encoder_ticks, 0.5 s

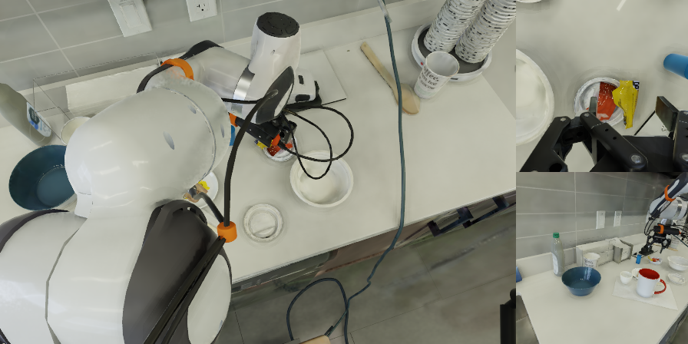R joints 5 28 -38 -106 24 127 13, 563 -298 93, 1 3 -100, 83 56 3, 67. Camera 134 -143 846, 40 -13 -91, -30 -95 0
2108,2372,1620,846,2318,3496,2197,67

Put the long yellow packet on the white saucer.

2095,2397,1631,873,2330,3500,2188,68
